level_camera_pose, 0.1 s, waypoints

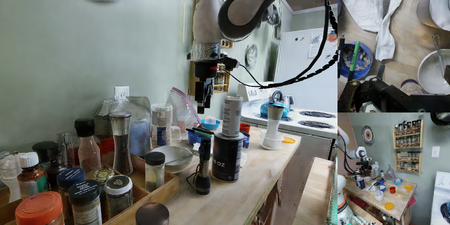R 126 127 605, 3 100 1, -41 3 -91, 87. Camera 313, 0 22 98, 100 -2 0
R532532401503600501459503409087

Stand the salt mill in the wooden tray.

R537530404500600500462500407088
